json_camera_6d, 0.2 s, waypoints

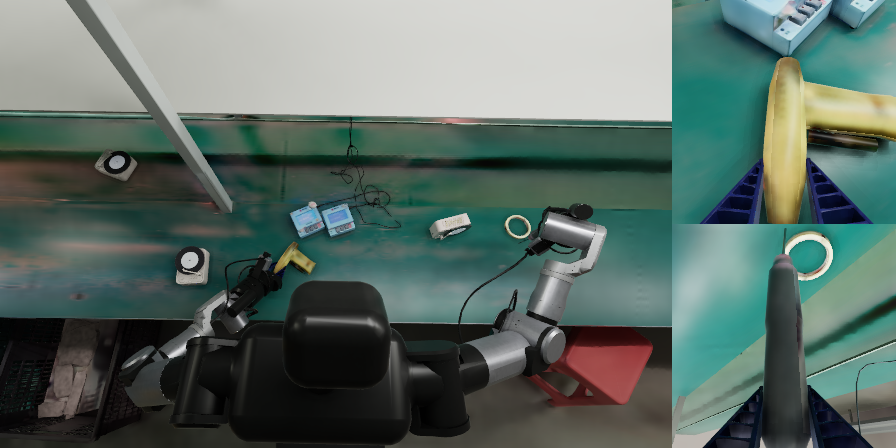R 677 -7 1071, 41 -4 91, -63 -73 26, 33. L -202 151 1278, 44 -42 80, 87 43 -25, 33. Camera 1282, 1 -34 -94
{"right": {"position": [0.677, -0.007, 1.071], "rotation": [-0.657, 0.680, 0.326, -0.631, -0.732, 0.257], "gripper": 0.033}, "left": {"position": [-0.202, 0.151, 1.278], "rotation": [0.237, -0.801, -0.549, 0.867, 0.429, -0.252], "gripper": 0.033}}

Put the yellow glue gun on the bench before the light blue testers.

{"right": {"position": [0.677, -0.007, 1.071], "rotation": [-0.656, 0.680, 0.327, -0.630, -0.732, 0.258], "gripper": 0.000}, "left": {"position": [-0.201, 0.152, 1.280], "rotation": [0.238, -0.800, -0.551, 0.865, 0.432, -0.253], "gripper": 0.000}}
